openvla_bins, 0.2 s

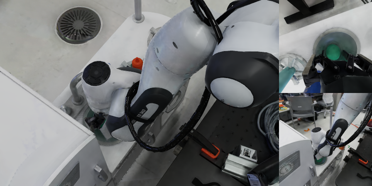R -101 90 1157, 1 41 91, -79 57 -24, 78. Camera 1077, 0 -40 -92

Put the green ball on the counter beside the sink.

128 129 131 128 128 128 229
